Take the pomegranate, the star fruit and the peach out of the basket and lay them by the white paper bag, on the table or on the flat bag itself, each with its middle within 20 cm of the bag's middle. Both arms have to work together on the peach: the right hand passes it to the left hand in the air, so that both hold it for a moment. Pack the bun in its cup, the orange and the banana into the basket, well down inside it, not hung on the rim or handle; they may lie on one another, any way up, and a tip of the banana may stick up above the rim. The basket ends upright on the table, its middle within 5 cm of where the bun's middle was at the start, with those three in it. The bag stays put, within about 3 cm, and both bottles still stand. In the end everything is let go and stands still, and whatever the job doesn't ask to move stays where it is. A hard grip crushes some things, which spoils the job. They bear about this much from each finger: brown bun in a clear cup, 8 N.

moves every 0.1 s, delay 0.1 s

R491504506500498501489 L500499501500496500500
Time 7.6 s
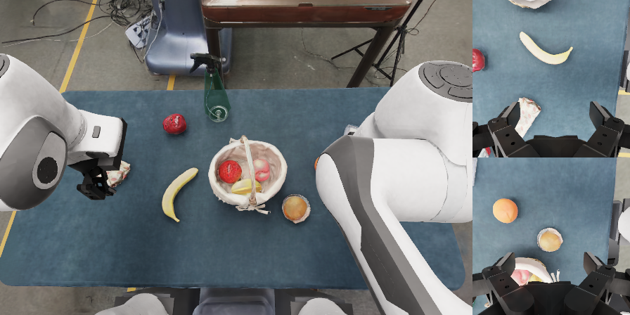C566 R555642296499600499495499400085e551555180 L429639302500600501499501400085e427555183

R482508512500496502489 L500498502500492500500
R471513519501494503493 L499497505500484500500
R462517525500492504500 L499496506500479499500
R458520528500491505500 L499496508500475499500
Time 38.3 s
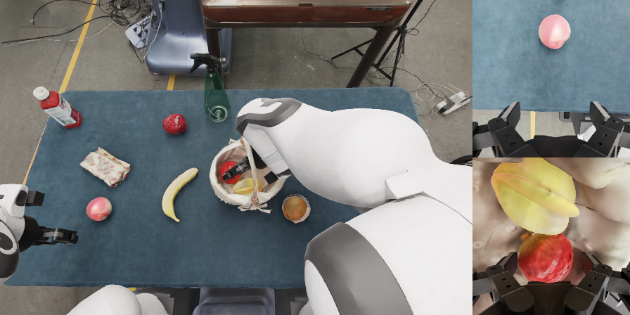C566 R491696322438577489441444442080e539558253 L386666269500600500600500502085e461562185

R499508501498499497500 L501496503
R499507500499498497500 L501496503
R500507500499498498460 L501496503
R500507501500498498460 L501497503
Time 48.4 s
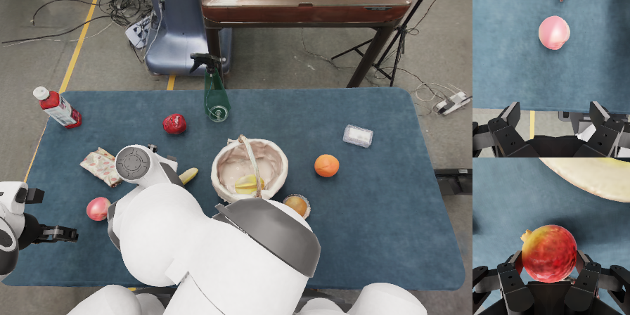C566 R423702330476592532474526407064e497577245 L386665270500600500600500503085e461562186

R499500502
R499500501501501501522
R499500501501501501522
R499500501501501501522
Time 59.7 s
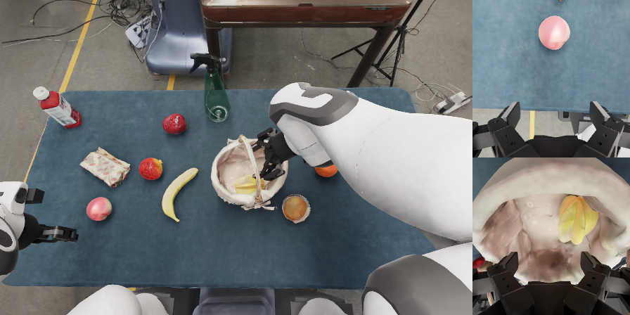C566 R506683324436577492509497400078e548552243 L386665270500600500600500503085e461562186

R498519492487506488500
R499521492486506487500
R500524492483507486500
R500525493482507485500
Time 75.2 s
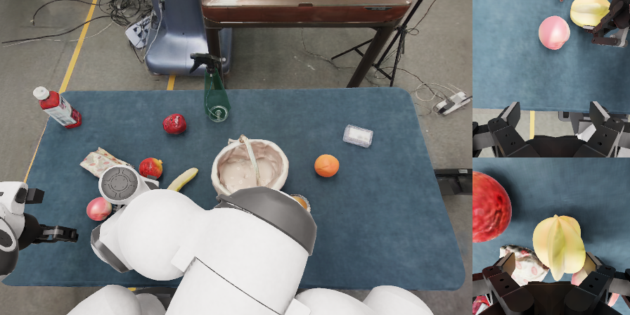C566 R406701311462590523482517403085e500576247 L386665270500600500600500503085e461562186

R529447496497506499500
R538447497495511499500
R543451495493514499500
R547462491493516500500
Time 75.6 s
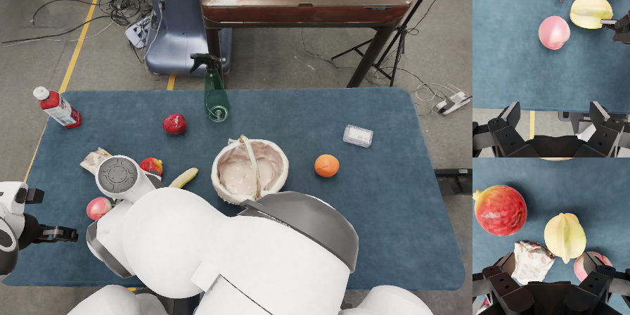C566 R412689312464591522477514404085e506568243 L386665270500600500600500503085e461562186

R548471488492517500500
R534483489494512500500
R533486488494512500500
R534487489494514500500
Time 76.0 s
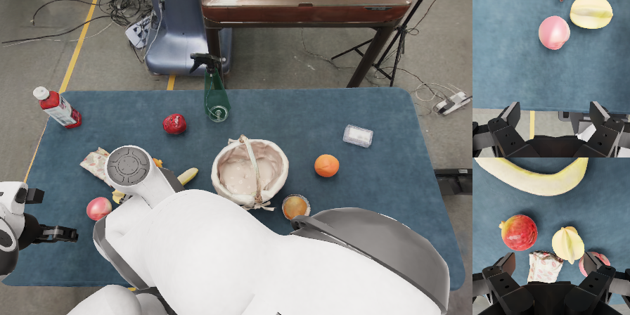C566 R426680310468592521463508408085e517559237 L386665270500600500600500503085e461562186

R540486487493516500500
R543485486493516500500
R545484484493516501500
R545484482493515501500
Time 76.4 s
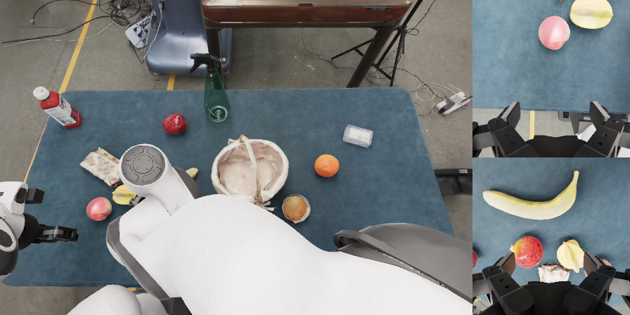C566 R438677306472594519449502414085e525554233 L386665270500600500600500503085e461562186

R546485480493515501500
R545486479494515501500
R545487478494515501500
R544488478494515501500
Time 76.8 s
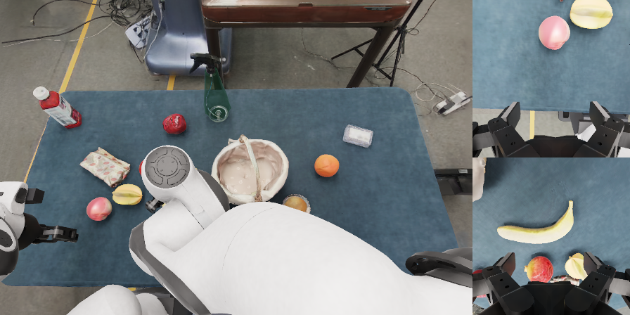C566 R452675301475596516437496423085e536550228 L386665270500600500600500503085e461562186

R531489485496511502500
R532489487496511502500
R534490487495512502500
R526492492497510501500
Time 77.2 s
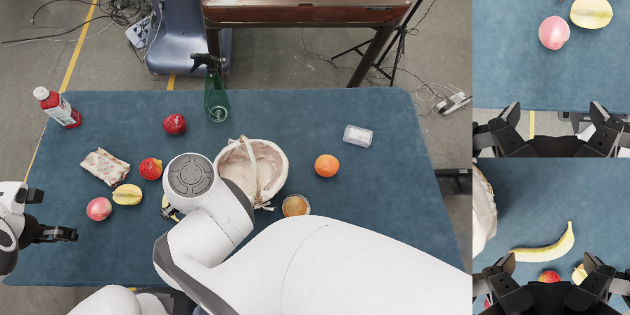C566 R463674295477596513428492431085e547548224 L386665270500600500600500503085e461562186

R530492490497511501500
R533492489496512502500
R525492491497510502500
R529492490497511502500
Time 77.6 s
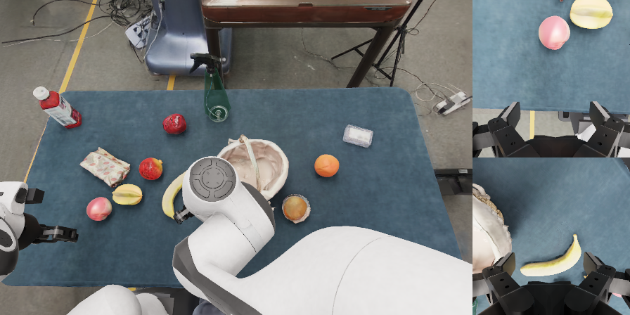C566 R473674291479597511422490439085e555547220 L386665270500600500600500503085e461562186

R533492489496512502500
R525492492497510501500
R529493493497510502500
R533494493497512502500
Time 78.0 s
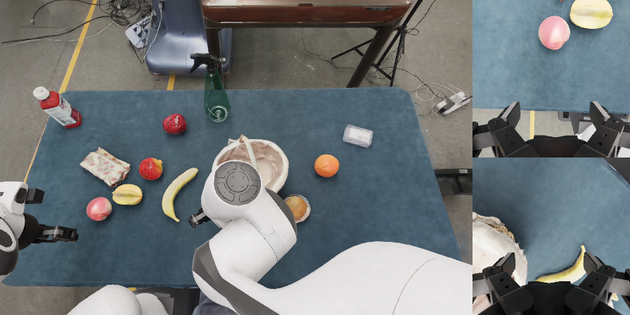C566 R482674287480598508417487446085e561548215 L386665270500600500600500503085e461562186

R526494496498510502500
R530495496498511501500
R533496496497512501500
R525496498498509501500
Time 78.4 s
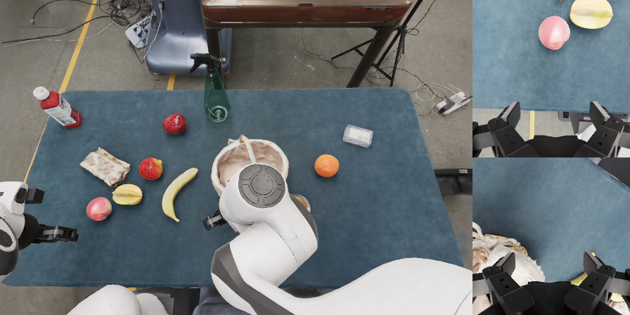C566 R491675284481598506412485455085e567549210 L386665270500600500600500503085e461562186

R529497500498510502500
R533498502498511502500
R526497504498509502500e508505479
R530497508498510502500e506505479
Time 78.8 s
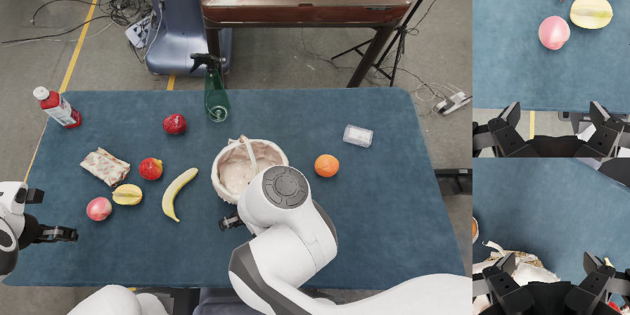C566 R501677282482598503408485464085e571550204 L386665270500600500600500503085e461562186

R533497510498510502500
R538500512497510502500
R542502514497509503500
R543505516498508503500
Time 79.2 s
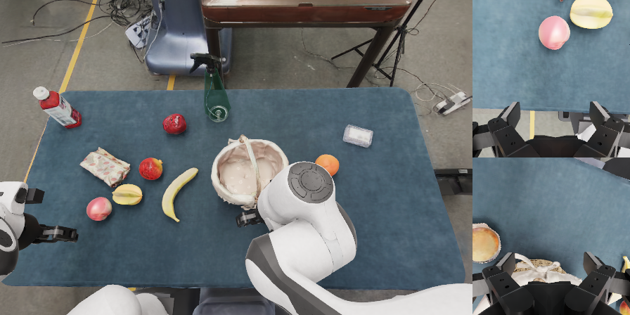C566 R512679283483599501405484475085e572551199 L386665270500600500600500503085e461562186

R544507517498508502500
R543510517499507502500
R543513518499506501500
R543518520499505501500
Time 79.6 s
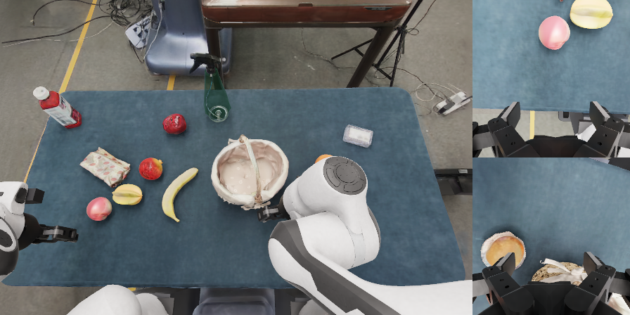C566 R525682285481598499403481484085e572551198 L386665270500600500600500503085e461562186

R541521522499504500500
R531518522501503499500
R527519525502502499500
R523518526502502498500
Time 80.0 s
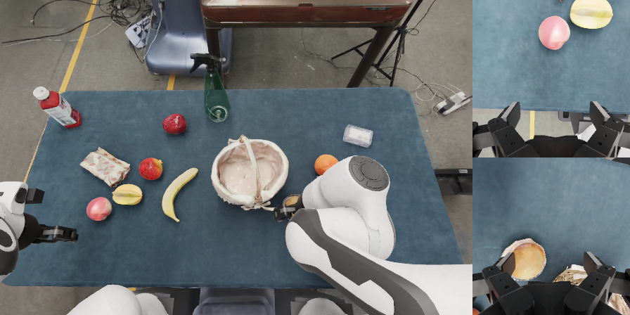C566 R536688285480598496403480489085e571550203 L386665270500600500600500503085e461562186

R522518527502502498500
R518516527502502499500
R513512526
R511510525503501499500
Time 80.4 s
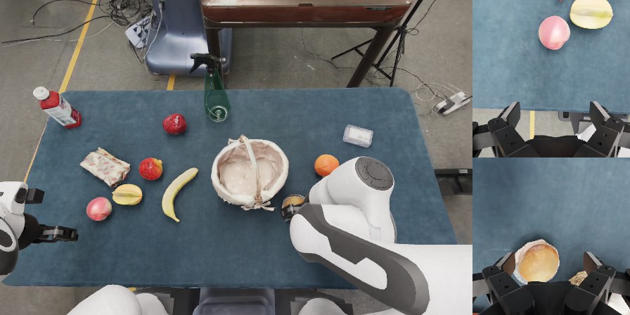C566 R540693286480598496403480490085e569549209 L386665270500600500600500503085e461562186

R510509524503501499500
R509509524503501499500
R510509524503502499500
R510509524503502499500
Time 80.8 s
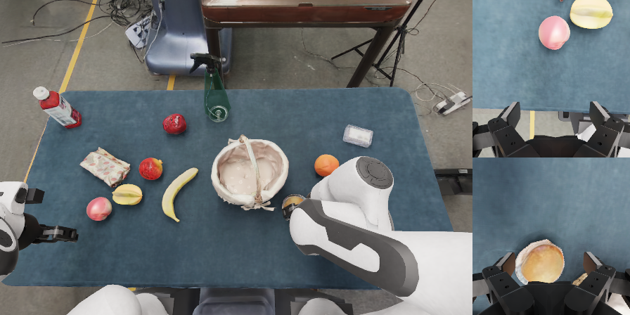C566 R541695287480598495403479490085e567548213 L386665270500600500600500503085e461562186

R510509524503501498500
R509506523504501498500
R509504523504501498500
R508502522504501498500
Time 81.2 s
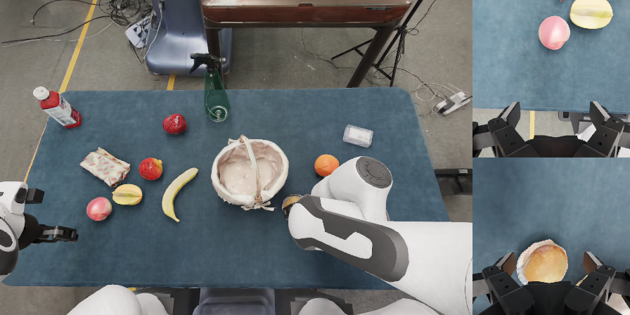C566 R542697288480598495403479490085e566548217 L386665270500600500600500503085e461562186

R507501522504501499500
R507500522504502499500
R507500522504502499500
R506500518503501498500
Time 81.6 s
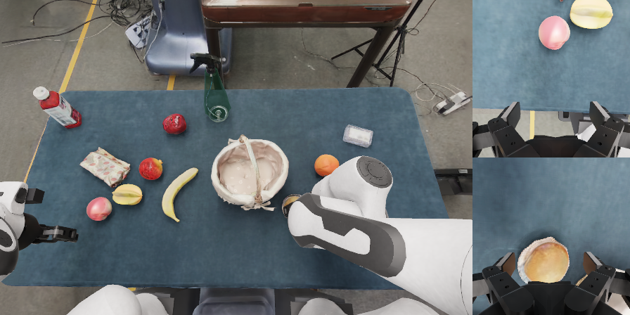C566 R543697289480598496403479490085e565548219 L386665270500600500600500503085e461562186

R505501512
R502502506
R501501501
hold
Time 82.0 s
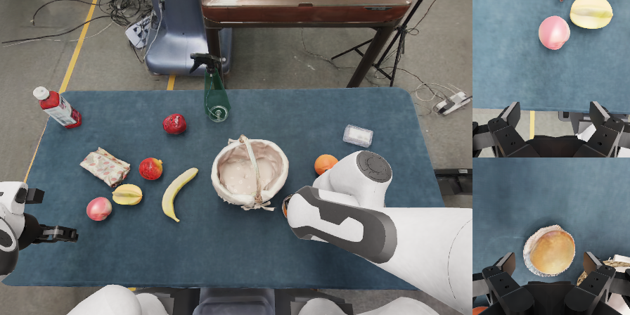C566 R544698294482598498402482490085e564548222 L386665270500600500600500503085e461562186

R499499498
R499498499
R499498499
R499498499
R499498499
R499498499
R499498499
R499498499
R499498499
R499499498
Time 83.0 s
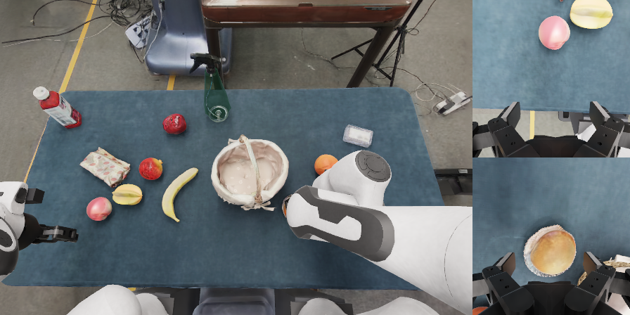C566 R544698294482598498402482490085e563548222 L386665270500600500600500503085e461562186

R499499498
R500500497
R500501497
R500501497
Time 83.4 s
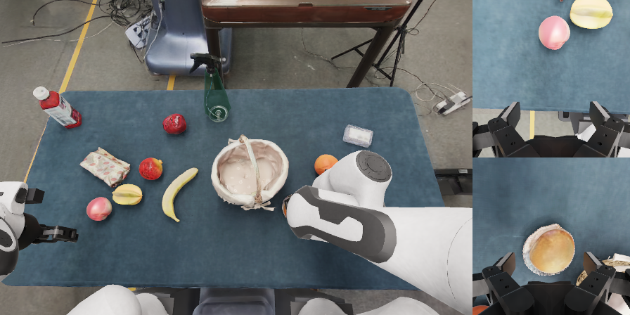C566 R544697294481598499402481490085e564548221 L386665270500600500600500503085e461562186

hold
hold
hold
hold
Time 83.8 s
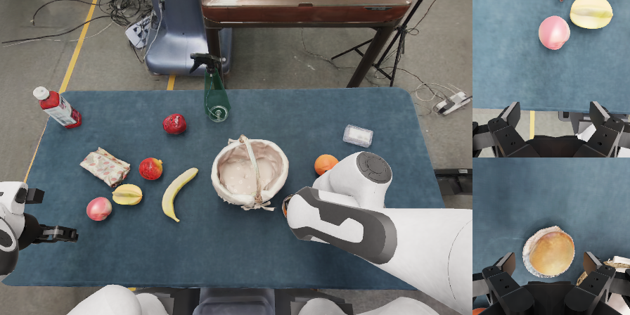C566 R544698293481598499402481491085e564548222 L386665270500600500600500503085e461562186

hold
R500507503
R500515504
R499521506
R501527508
R504527509500499496500
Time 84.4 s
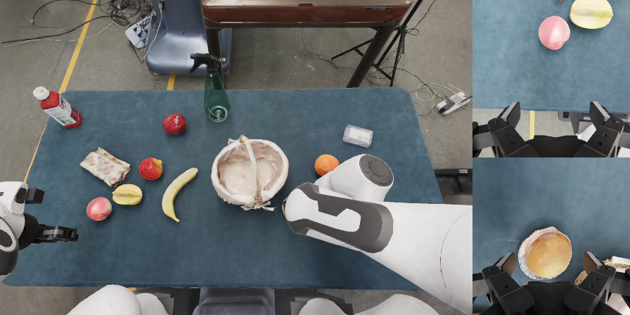C566 R542701292476597499403476492085e561548225 L386665270500600500600500503085e461562186

R507524512500498494500
R509521515500498493500
R509519515500498494500
R508519515500498495500
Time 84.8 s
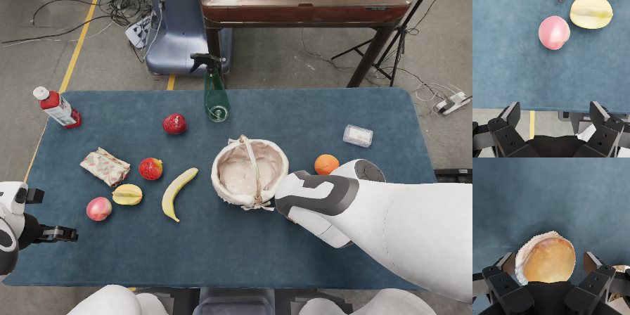C566 R542706293477597499403477492085e552549234 L386665270500600500600500503085e461562186

R505519513500498496500
R501515511499498496500
R500512509499498497500
R496509508499498498500
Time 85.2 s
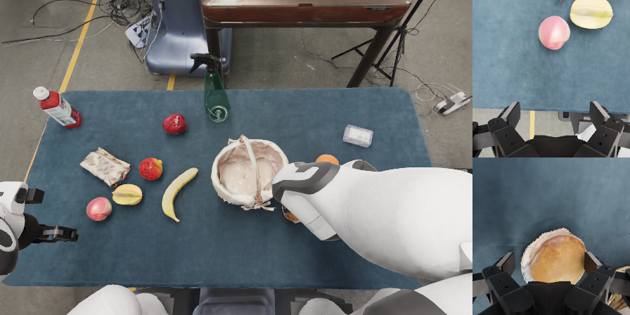C566 R544709294480598499402480492085e545551238 L386665270500600500600500503085e461562186

R493507507
R490507506
R489508506
R490508506499498497500
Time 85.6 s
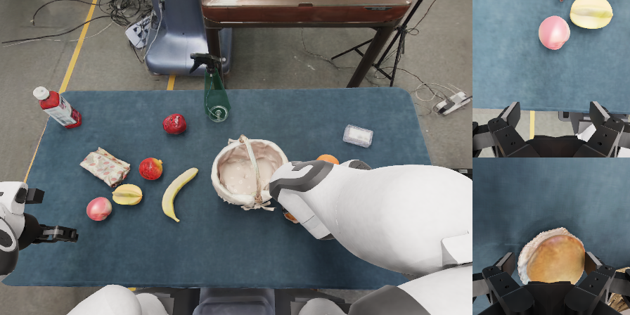C566 R542709294480598500402480492085e543551239 L386665270500600500600500503085e461562186

R491508506499498495500
R493509506500499492500
R494509506500500489500
R495510506501500486500
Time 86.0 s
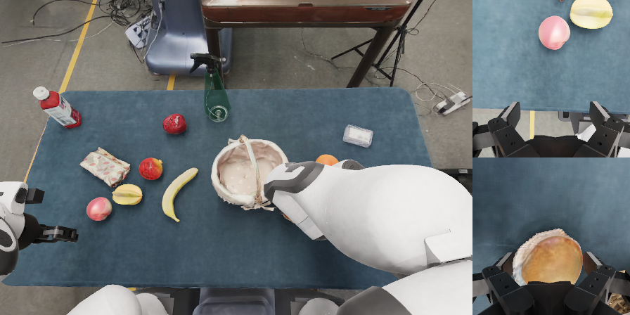C566 R540710294482598499402482491085e541552240 L386665270500600500600500503085e461562186

R496510506501499485500
R497510505501499485500
R499510504501499485500
R501508504501500488500
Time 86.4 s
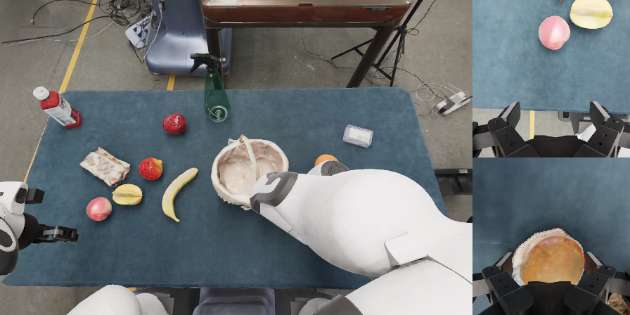C566 R538711295491600499401491491085e536553240 L386665270500600500600500503085e461562186

R503506504501500491500
R504505504501500494500
R505503505501500495500
R504503505501500496500
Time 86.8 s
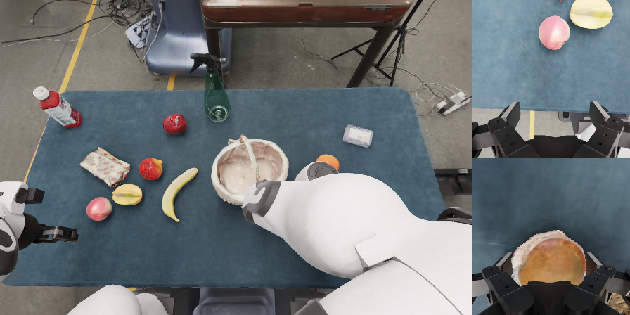C566 R538713294496600499401496491085e532554240 L386665270500600500600500503085e461562186

R504503505501500496500
R503503504501500496500
R501502504501499497500
R500502504
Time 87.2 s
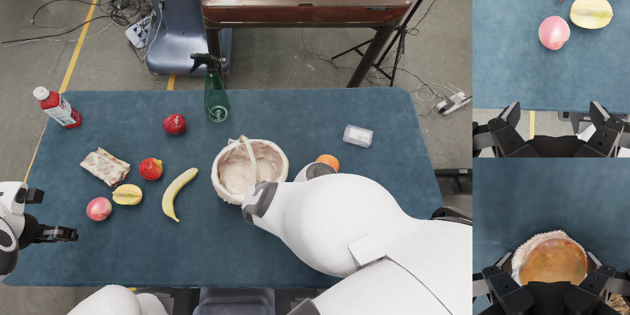C566 R539713295499600500400499491085e531554241 L386665270500600500600500503085e461562186

R500501503
R500500503
hold
hold
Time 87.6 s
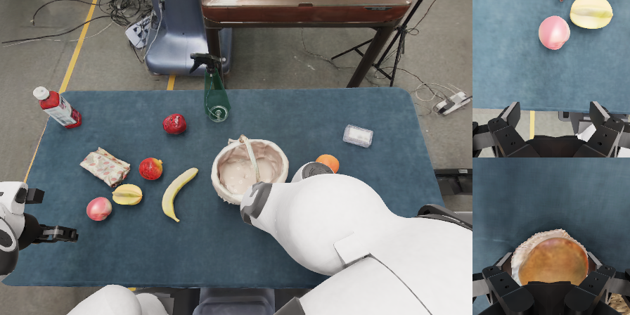C566 R539713296501600501401501490085e529555241 L386665270500600500600500503085e461562186

hold
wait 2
R499499499499501501494
R499499499499501501494
hold
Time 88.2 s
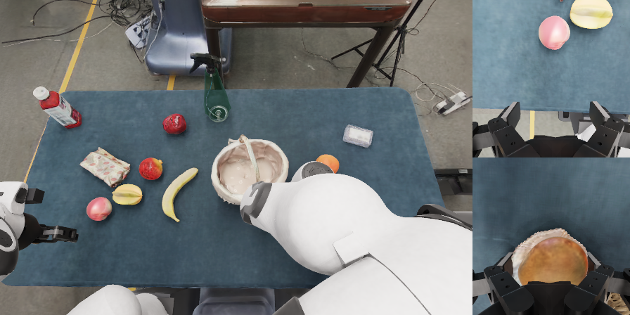C566 R539713296501600501400501490079e529555241 L386665270500600500600500503085e461562186

hold
R499500498
R498500498
R498500498
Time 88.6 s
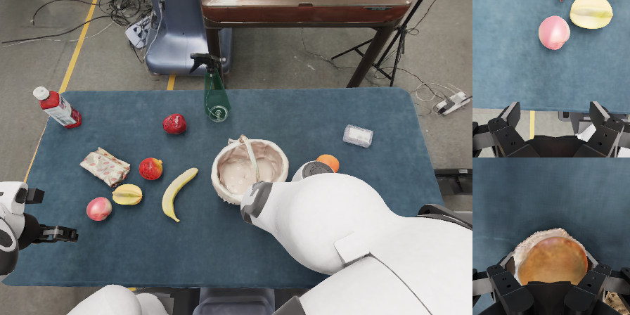C566 R539713296501600501400501491079e529555241 L386665270500600500600500503085e461562186

R498500498
R498500499
R498500499
hold
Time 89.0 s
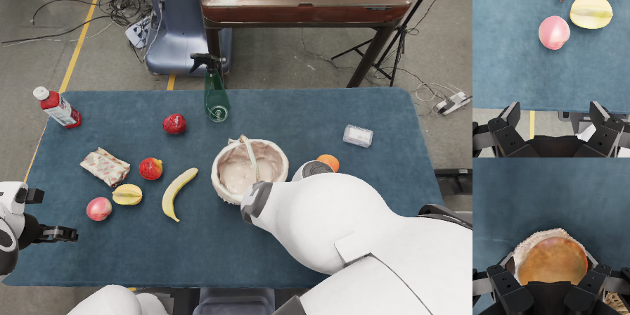C566 R539713295500600500400500491079e529555241 L386665270500600500600500503085e461562186

hold
R504492502
R509485503
R512478503502497502500
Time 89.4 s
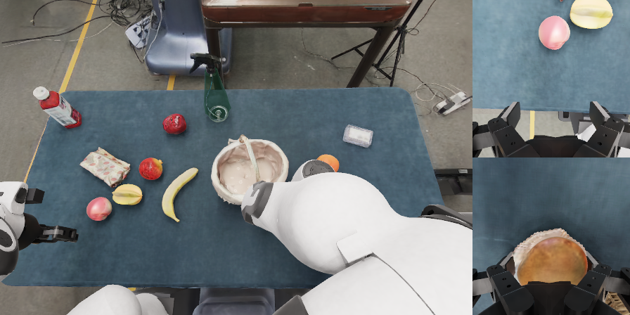C566 R541712297501600499400501490079e532554240 L386665270500600500600500503085e461562186

R510473499503494504500
R505469496504489508500
R500465495505484511500e495490446
R498460498507481513500e469495437
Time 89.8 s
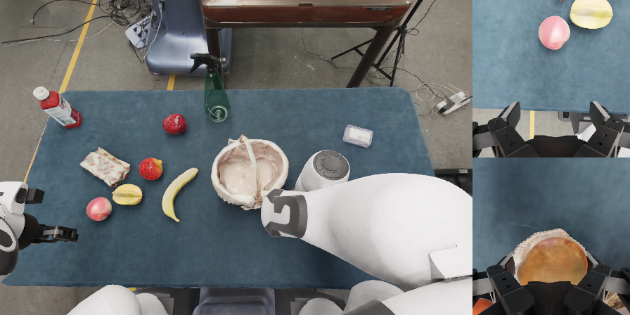C566 R545707298501600500401501484079e545550236 L386665270500600500600500503085e461562186

R502452505510477514500e443499427
R505444513513473513500e423502420
R508440518515469513500e407504417
R509440519516468512500e398506421
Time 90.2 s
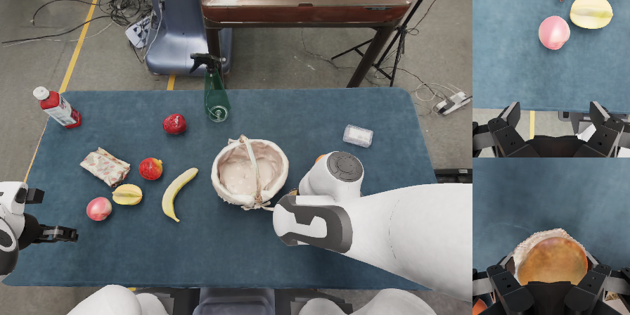C566 R543702297492600501403492475079e555549231 L386665270500600500600500503085e461562186

R508443518516467512500e391508427
R505447518516466511500e389510437
R500451518516465511500e392512449
R495456520516464511500e399512463
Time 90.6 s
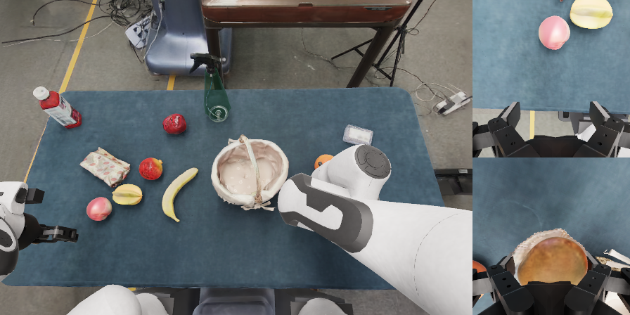C566 R543692301482598507410487458079e554547219 L386665270500600500600500503085e461562186

R490461521515463512500e411512476
R485467522515464512500e426511489
R481473522514465512500e445509499
R478477524513467512500e467506508
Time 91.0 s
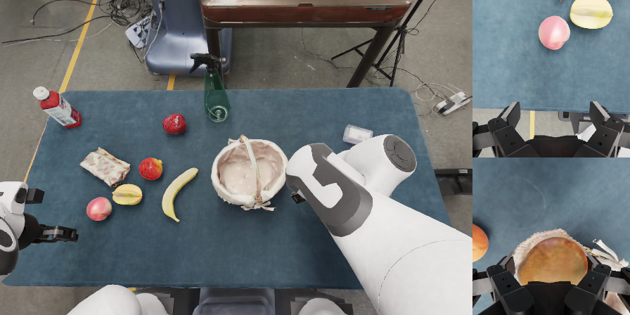C566 R542681306470595511428485432079e539548211 L386665270500600500600500503085e461562186

R477480524512471511500
R476484523510475511500
R474487521509477511500
R473491521508479512500
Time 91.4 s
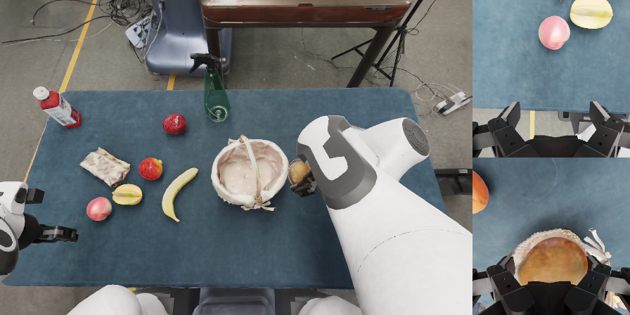C566 R538675312460591511450488414079e534549213 L386665270500600500600500503085e461562186

R473494521508480512500
R473495522508479513500
R472496523508479514500
R472498523507479514500
